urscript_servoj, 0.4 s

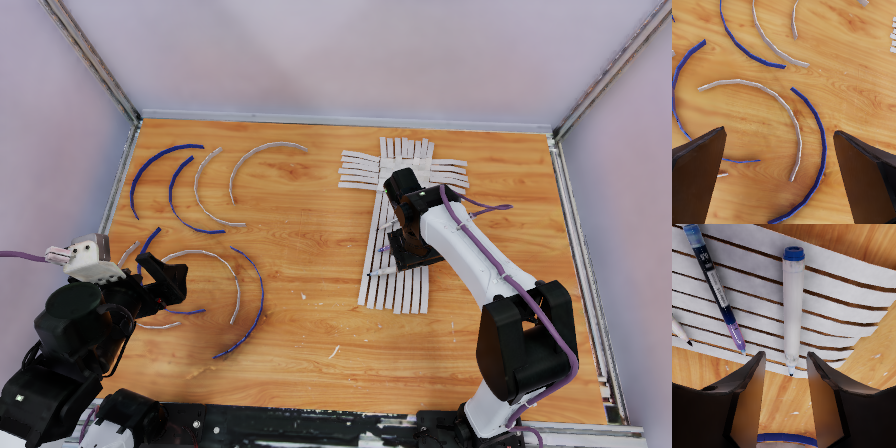R joints 20 108 81 -63 10 96, 324 -179 68, 4 -16 -99, -97 -24 0, 33. L joints -16 34 39 -32 -16 -27, 240 265 211, 89 2 -46, 17 -94 28, 87. Camera 49 -48 855, 41 1 -91, 2 -100 0
servoj([0.3480, 1.8822, 1.4086, -1.1068, 0.1744, 1.6786]) # right
rq_move(160) # right
servoj([-0.2866, 0.6008, 0.6764, -0.5603, -0.2748, -0.4653]) # left
rq_move(0) # left

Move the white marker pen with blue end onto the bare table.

servoj([0.3392, 1.9047, 1.3264, -1.0137, 0.1800, 1.6653]) # right
rq_move(161) # right
